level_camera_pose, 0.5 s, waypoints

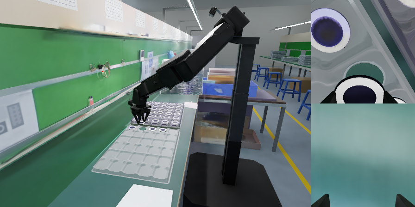R 125 347 1513, -26 96 1, 8 1 100, 57. L -81 413 954, -1 100 0, 71 1 70, 38. Camera 472, 0 31 95, 100 0 0
R531587628474596501508501600057 L480603489499600500571501570038

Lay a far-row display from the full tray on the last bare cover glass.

L481607488499600499571501570034
